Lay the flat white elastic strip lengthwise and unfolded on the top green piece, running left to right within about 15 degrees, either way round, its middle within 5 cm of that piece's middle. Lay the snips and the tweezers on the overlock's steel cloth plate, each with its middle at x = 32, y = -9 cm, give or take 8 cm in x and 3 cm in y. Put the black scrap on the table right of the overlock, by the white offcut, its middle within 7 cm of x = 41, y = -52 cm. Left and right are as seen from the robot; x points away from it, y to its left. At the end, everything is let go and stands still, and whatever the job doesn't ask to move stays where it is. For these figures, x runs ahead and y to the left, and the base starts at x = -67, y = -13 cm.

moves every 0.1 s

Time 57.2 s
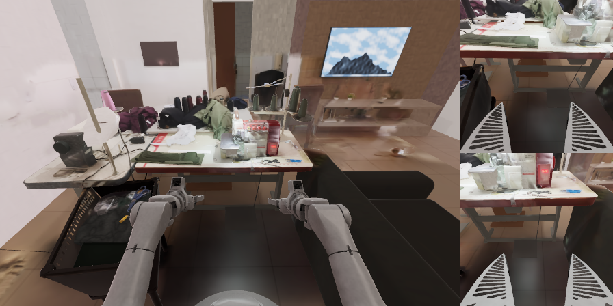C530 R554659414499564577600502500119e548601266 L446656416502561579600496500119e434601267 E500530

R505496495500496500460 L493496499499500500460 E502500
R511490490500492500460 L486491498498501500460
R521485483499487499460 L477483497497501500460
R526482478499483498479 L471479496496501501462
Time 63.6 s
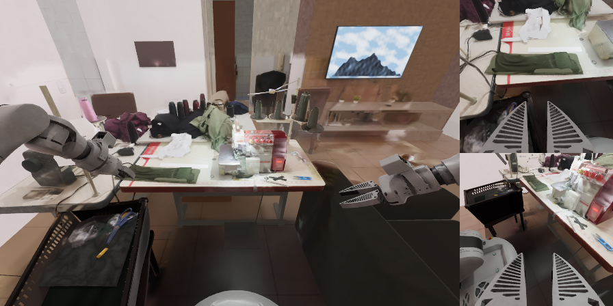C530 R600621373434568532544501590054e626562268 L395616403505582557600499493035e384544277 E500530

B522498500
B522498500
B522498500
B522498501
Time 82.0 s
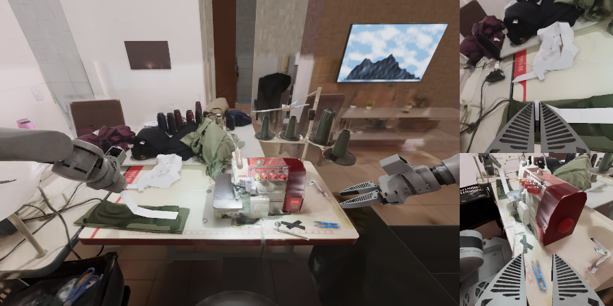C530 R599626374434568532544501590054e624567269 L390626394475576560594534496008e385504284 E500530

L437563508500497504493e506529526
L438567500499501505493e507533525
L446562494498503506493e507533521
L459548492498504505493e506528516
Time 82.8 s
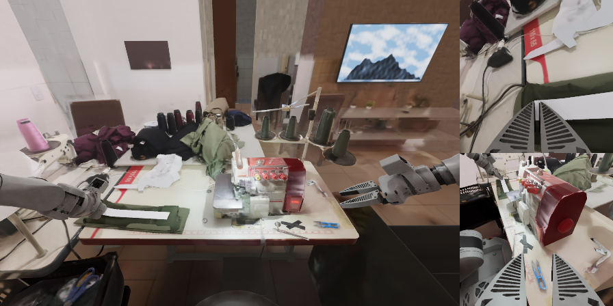C530 R599626374434568532544501590054e624567269 L358656395469574560590543494008e388521295 E500530

L502500501
hold
L502501500
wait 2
L501501500500500500523
L500500500500500500523
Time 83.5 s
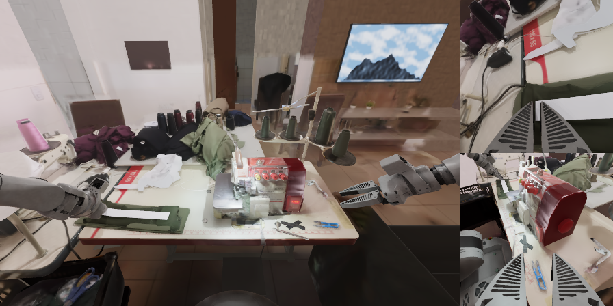C530 R599626374434568532544501590054e624567269 L359656395469574560590543494020e388521295 E500530

L500500500500500500518
hold
hold
hold
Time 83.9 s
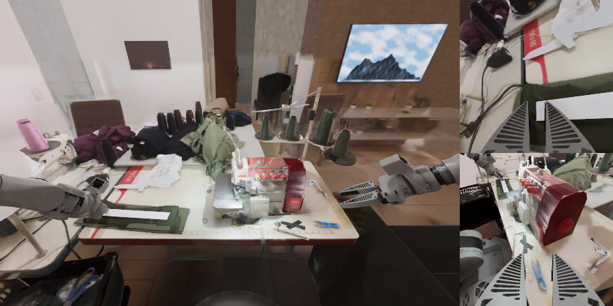C530 R599626374434568532544501590054e624567269 L359656395469574560590543494029e388520295 E500530

hold
L502490500
L503480500
L510468499
L518461497
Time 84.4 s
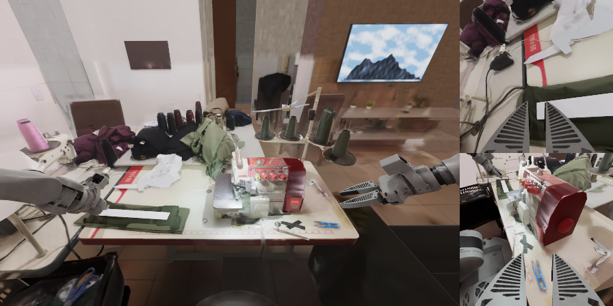C530 R599626374434568532544501590054e624567269 L361650394469574560590543493029e386517291 E500530

L528459496
L534460494
L535464493
L534466493
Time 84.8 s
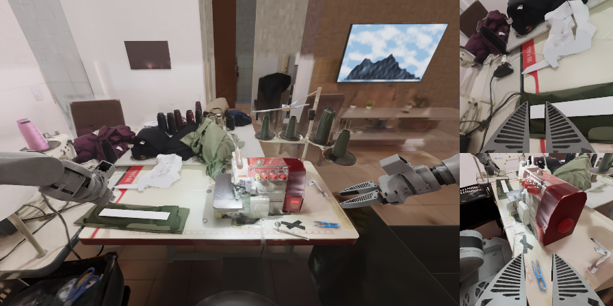C530 R599626374434568532544501590054e624567269 L376634391469574560590543494029e382511281 E500530

L526473494
L520480496
L509490498
L502496500
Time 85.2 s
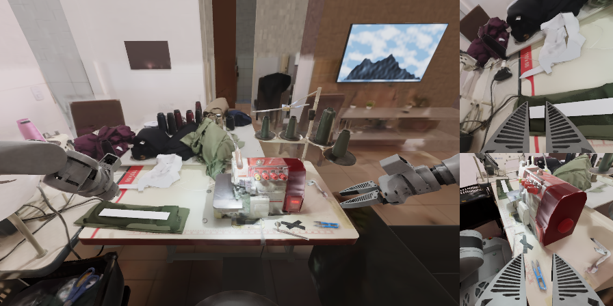C530 R599626374434568532544501590054e624567269 L383627389470574560590543494029e382509279 E500530

hold
hold
hold
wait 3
R499509501500502500500e500503496
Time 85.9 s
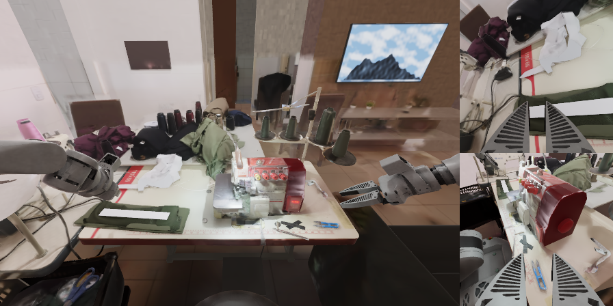C530 R599626374434568532545501589054e624567269 L382627389469574560590543494029e382509278 E500530

R496533504501506501500e497512488
R494559503501511502500e493522480
R494574497500514503500e491526473
R496571490500514503500e491523472
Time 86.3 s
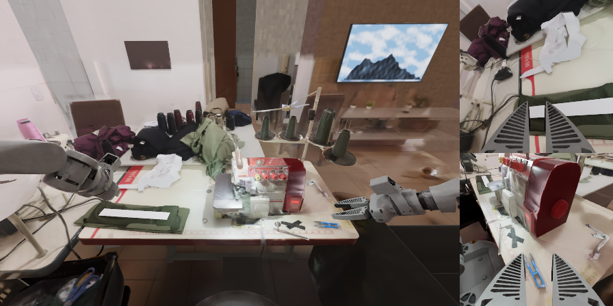C530 R598644378439566543557499582054e622573263 L382627389469574560590543494029e382509278 E500530

R498551487499509502500e494516479
R497524490499504501500e497507490
R498507497
R498501499
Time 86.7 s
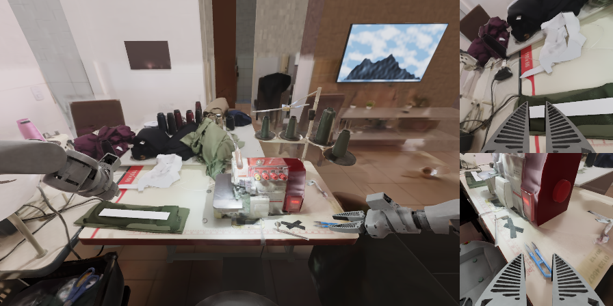C530 R598657374442565548563500577054e621577257 L382627389469574560590543494029e382509278 E500530

hold
hold
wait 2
R498501502500500501513
R497502503500500501513
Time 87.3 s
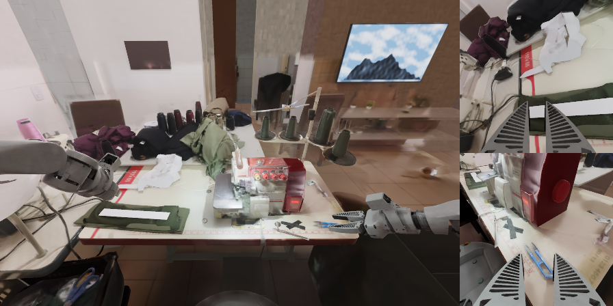C530 R597657375441565548564501577062e621578257 L382627389469574560590543494029e382509278 E500530

R496503503499499500507
R496504502
R497503503
R497504502
